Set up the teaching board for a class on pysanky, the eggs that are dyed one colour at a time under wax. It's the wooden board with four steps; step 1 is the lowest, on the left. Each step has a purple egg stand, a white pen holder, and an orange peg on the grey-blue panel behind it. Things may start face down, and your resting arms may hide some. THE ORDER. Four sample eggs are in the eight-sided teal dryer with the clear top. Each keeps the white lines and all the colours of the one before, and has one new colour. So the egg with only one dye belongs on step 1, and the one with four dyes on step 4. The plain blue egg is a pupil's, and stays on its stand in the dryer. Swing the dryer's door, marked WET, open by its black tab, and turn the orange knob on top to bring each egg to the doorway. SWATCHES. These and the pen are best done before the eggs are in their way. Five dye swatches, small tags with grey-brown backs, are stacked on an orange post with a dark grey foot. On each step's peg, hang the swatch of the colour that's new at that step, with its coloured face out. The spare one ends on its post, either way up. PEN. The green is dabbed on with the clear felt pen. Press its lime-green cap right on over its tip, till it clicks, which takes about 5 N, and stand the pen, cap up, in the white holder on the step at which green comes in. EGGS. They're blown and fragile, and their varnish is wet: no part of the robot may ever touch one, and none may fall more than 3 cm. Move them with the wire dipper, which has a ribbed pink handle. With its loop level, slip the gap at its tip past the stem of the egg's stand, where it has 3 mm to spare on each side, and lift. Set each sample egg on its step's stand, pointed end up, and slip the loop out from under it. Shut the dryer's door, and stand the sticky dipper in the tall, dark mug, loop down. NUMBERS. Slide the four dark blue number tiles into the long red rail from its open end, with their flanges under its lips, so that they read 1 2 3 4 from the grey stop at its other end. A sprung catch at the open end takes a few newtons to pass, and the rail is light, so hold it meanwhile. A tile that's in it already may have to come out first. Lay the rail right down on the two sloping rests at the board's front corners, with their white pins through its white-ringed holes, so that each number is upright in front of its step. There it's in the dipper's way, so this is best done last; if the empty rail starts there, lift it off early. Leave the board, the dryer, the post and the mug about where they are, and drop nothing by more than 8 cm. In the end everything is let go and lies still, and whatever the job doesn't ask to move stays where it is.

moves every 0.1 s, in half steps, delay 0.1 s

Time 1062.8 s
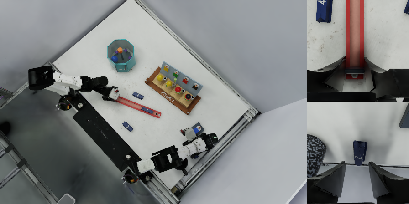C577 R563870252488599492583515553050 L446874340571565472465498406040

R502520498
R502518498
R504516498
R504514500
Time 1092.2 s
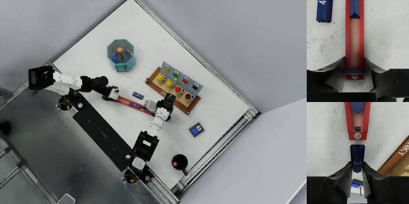C577 R521866308490599507538498593019 L446874340571565473465499406040

R496518500500496506490
R494518498500496506490
R494516496498496506490
R494514494500496506490
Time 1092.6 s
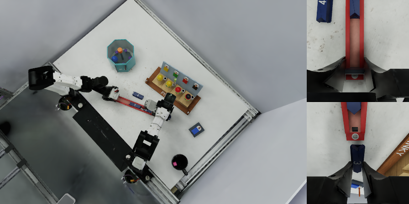C577 R521867309490599508537496593019 L446874340571565473465499406040

R494514492498496506490
R494514492498498506490
R492512492498498506490
R492512494498498506490
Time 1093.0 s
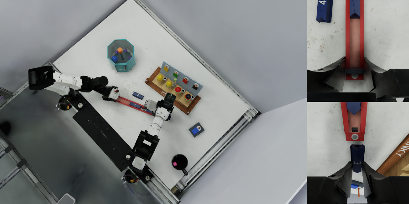C577 R521867309490599508537497593019 L446874340571565473465499406040

R494506496
hold
hold
hold
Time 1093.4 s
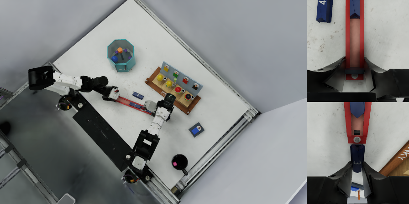C577 R520868309488599507535498593019 L446874340571565473465499406040

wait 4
R500502498
R500506498
R498512498500502502490
R498518500502502504490
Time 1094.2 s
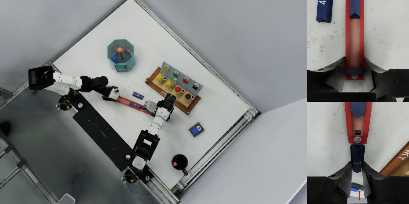C577 R520869308487599506536499593019 L446874340571565473465499406040

R500518504
R502516506
R502510508
R501504510
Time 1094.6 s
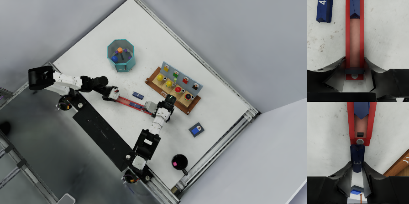C577 R520871307485599506537500593019 L446874340571565473465499406040

R502502508
R502502508
R502502508
R502502506
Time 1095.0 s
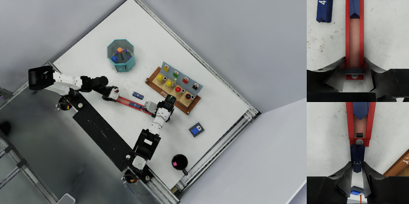C577 R520871308485599507537499593019 L446874340571565473465499406040

R502502504
R500504504
R498506502
R496508502
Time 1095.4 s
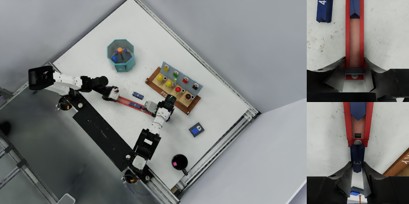C577 R520872308485599508537498593019 L446874340571565473465499406040

R492506502
R488504503
R484502507
R482502507
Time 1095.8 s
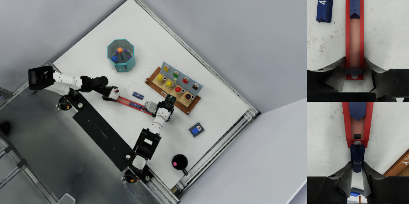C577 R520873308486599508537498593019 L446874340571565473465499406040

R480502507
R480502505
R484500503
R486500501
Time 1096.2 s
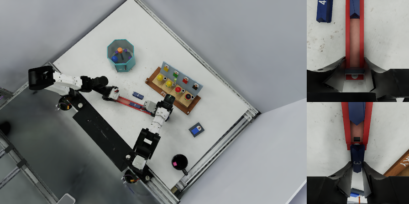C577 R519873309486599508536498593019 L446874340571565473465499406040

R488500501
R488500501
R488500501
R488500501
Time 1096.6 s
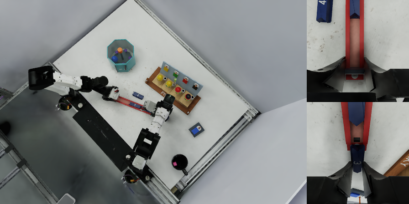C577 R518873309486599508537498593019 L446874340571565473465499406040

R492500500
R496500500
R496500500
hold
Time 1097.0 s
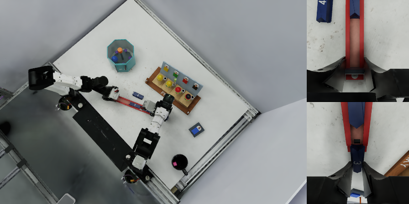C577 R518873309486599508538498593019 L446874340571565473465499406040

hold
R496500500
R494500500
R490500503502498502490
R484500505
R478498509
R469498510502498506490
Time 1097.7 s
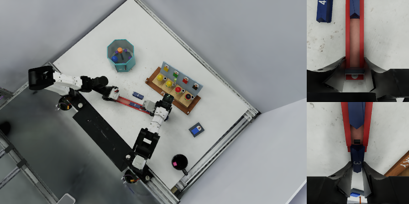C577 R517873309486599507537498593019 L446874340571565473465499406040

R461498516504498506490
R457498518504500508490
R449498521506500508490
R449496521506500508490
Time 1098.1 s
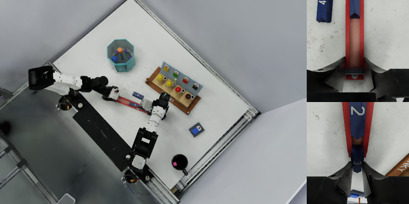C577 R513873311486599507536499593019 L446874340571565473465499406040

R455496520504502506490
R451496522504504506490
R449496521504504506490
R447496523504504506490
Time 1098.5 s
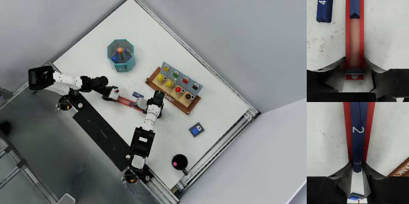C577 R507873314486599507535498594019 L446874340571565473465499406040

R453494522504504504490
R459494520502504504490
R469494516502504504490
R475494515
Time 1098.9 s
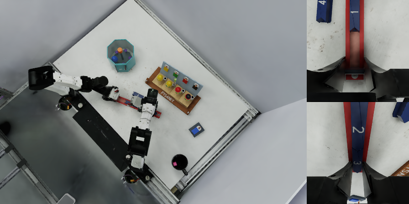C577 R499873317486599508535498594019 L446874340571565472465499406040

R481494513
R483494513
R487494511
R485494513
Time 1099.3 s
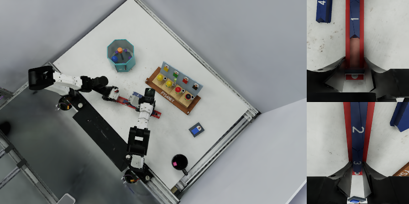C577 R496873317486599508536498593019 L446874340571565472464499407040

R485494513500502502490
R485492513
R487492513
R493494510
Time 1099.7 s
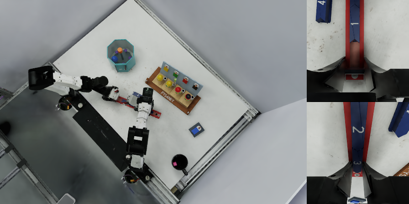C577 R494873318486599508536497593019 L446874340571565472464499407040

R500494508
R502492508
R502492508
R502492508
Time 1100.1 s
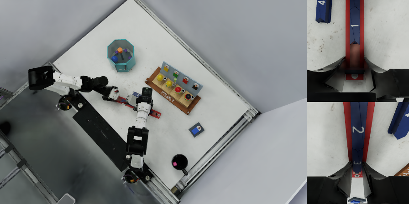C577 R493873318486599508536498593019 L446874340571565472464499407040

R502492508
R502492508
R504494506
R504494506
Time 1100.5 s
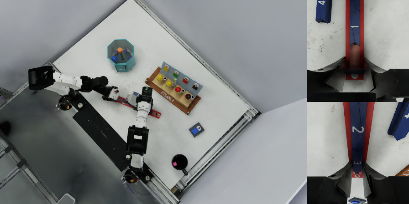C577 R493873319485599507537499593019 L446874340571565472464499407040

R504494506
R504494506
R504494506
R504494506
R504496504
R504496504
R504496504
R502496504
R502496504
R500498504
R500498504
R500498504
R502498504
R502498504
R502498504
R500498504
hold
hold
R500498502
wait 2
R500500498500500500490
R500500498498500500516
R500500498498500500516
R500500498498500500515
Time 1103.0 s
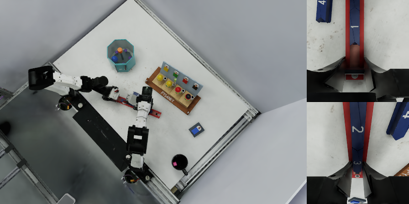C577 R493872320485599508537498593026 L446874340571565472465498406040

R500504492
R501506488
R501506488
R501506488
R503502486
R507498486
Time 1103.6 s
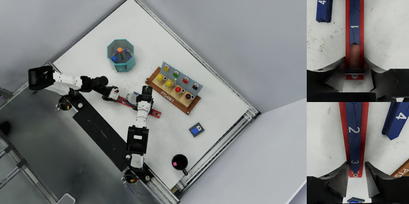C577 R493872321485598509537497593034 L446874340571565472465498406040

R513488487
R517478489
R518466501502502502500
R515454515504502504500
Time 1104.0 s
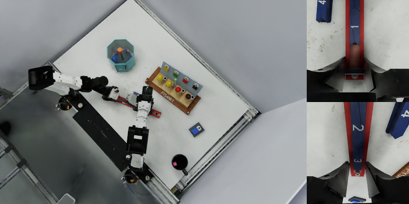C577 R493871319484599506537500593034 L446874340571565472465498406040

R500446536507504510500
R485444553509504516500
R467460564507504520508
R455484560503506522508
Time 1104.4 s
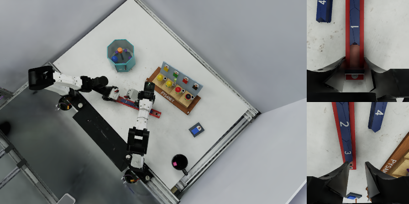C577 R494861327482597515538493592035 L446874340571565472465498406040

R452510546495506522506
R450522533493506520500
R452520532493504516500
R456518532495504514500
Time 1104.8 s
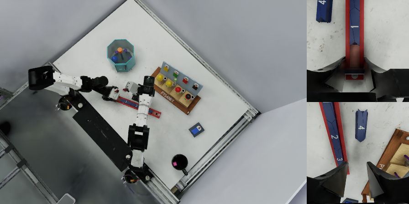C577 R490859335474595518541494591042 L446874340571565472465498406040

R464518530497504512500
R473520519495504510500
R475522513496504508500
R477522515496504508500
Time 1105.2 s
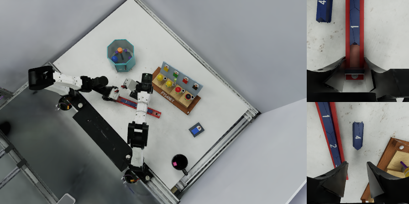C577 R487859339471594519543495590042 L446874340571565472465498406040

R475524519498502508500
R475526521498502508500
R479526517498502506500
R481526517
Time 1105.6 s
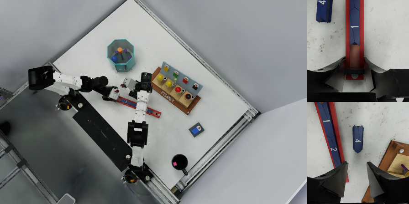C577 R485860340470594518544497590042 L446874340571565472465498406040

R483526517
R485524515
R485522513
R487520511
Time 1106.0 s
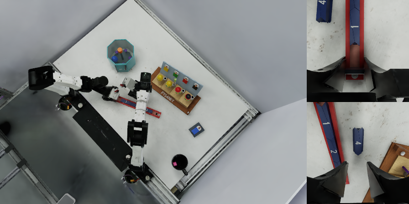C577 R484861340469593518544497590042 L446874340571565472465498406040

R487520511
R488520509
R488520509
R489518509
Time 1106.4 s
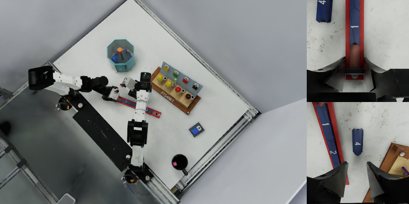C577 R484862341469593518544498590042 L446874340571565472465498406040

R494512506
R498502506
R500496504
R500494502
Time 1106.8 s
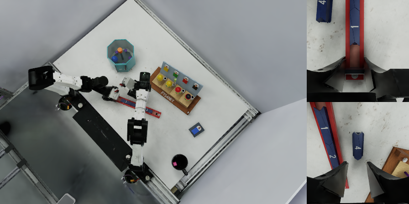C577 R482864341468593517544499590042 L446874340571565472465498406040

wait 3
R500502500
R498506500
R496514502
R492524504
R488534503
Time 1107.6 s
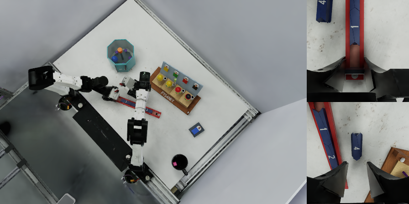C577 R482864342468593519544498590042 L446874340571565472465498406040

R488542499
R488548495
R493544490494500500500
R495540488494500500500
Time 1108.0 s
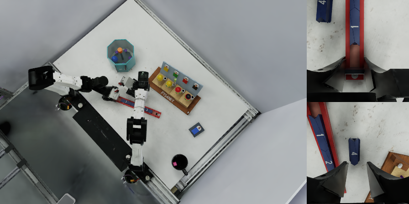C577 R480866345468592520544496590042 L446874340571565472465498406040

R495538488
R495540488494500500500
R495538488494500500500
R495538486492500500500
